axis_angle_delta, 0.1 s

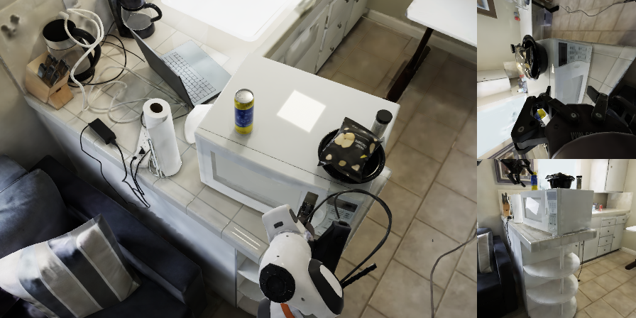R 563 -26 351, 76 -13 -64, -63 10 -77, 87. Camera 79 33 1322, 52 13 -84, 24 -97 0

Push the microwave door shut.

done
